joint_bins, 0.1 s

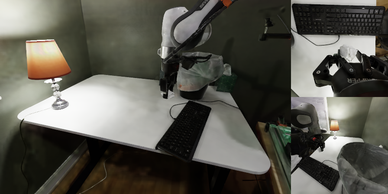R joints -8 12 1 -131 0 143 -4, 528 -67 154, -1 0 -100, 6 100 0, 57. Camera 342 520 442, 41 -79 -45, -89 -47 1

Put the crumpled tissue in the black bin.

125 123 125 132 128 120 122 47
